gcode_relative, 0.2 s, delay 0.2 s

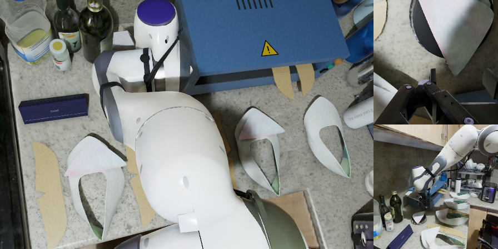R 664 68 79, -1 -14 -99, 100 -8 0, 64. Camera 301 203 953, 27 -23 -94, -6 -97 22

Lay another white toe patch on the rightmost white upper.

G91 G1 X0.2 Y-0.8 Z-2.1 A0.0 B0.0 C0.0 S63.7
